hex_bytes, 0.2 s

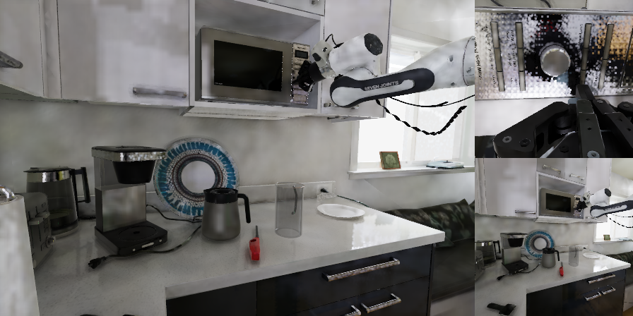R 245 -245 995, -43 10 90, 5 99 -9, 0. Camera 376, 0 8 100, 100 -1 0

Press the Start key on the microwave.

8C985F7AA800800800FF1
